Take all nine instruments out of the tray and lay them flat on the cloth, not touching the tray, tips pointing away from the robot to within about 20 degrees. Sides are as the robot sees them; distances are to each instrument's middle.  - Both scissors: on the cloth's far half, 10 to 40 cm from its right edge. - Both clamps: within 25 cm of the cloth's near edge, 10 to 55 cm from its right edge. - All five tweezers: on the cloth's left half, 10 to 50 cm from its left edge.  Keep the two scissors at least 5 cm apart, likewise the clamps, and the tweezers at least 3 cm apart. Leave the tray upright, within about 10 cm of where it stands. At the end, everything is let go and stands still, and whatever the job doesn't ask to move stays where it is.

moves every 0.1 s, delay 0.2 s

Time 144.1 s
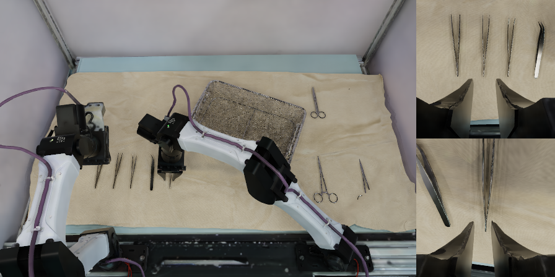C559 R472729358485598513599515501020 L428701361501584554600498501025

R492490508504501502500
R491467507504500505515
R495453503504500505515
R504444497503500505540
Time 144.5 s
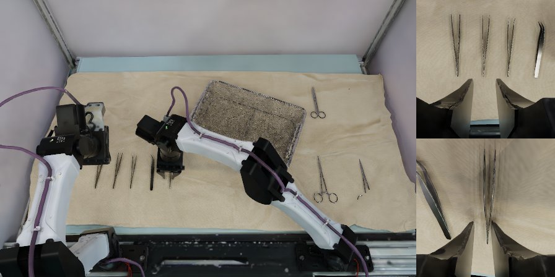C559 R470729361484597518599517500023 L428701361501584554600498501025

R512440492503500505539
R514445490502499505540
R512446492503499506518
R508458494502499505509
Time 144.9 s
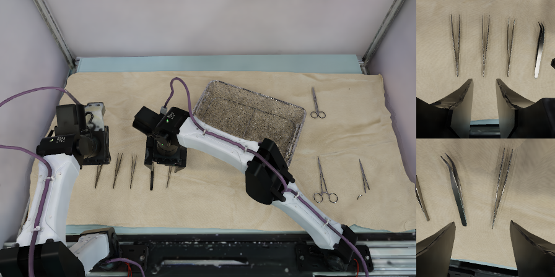C559 R469719361480596521598521500074 L428701361501584554600498501025

R507475494
R507487494
R508490494
R507490494
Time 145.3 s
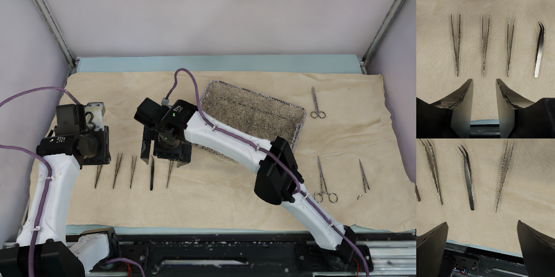C559 R469711361475594523597525501082 L428701361501584554600498501025

R507490494
R507489495
R505488496
R502489497
R500492498
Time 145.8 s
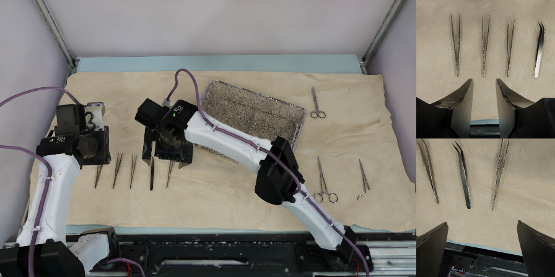C559 R471710360477595522597524501082 L428701361501584554600498501025

R499498498
R499503499
R499504499
R499504499
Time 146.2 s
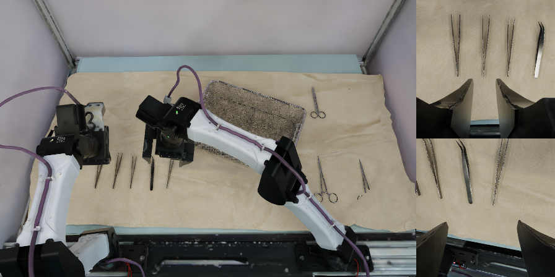C559 R471707360476594523597525501082 L428701361501584554600498501025

R499504500
R499503500
R499502501
R499502501
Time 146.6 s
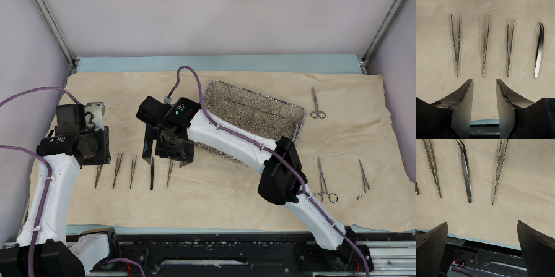C559 R471708360476594522597525501082 L428701361501584554600498501025

R499502501
R499502501
R499502501
R499502501
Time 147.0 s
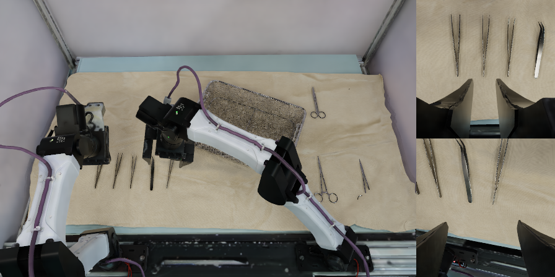C559 R471708360475594522597525501082 L428701361501584554600498501025

R499502501
R499502501
R499502501
R499502501
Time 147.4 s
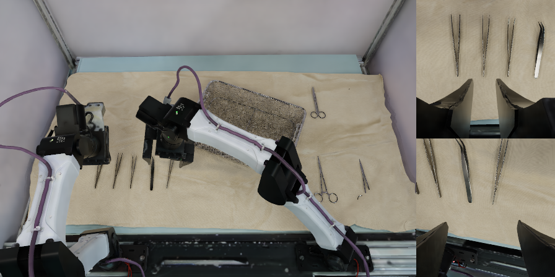C559 R471708360475594522597525501082 L428701361501584554600498501025

R499502501
R499502500
R499502501
R499502501
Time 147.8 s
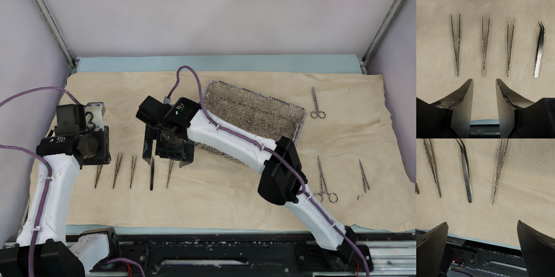C559 R471708360475594522597525501082 L428701361501584554600498501025

done
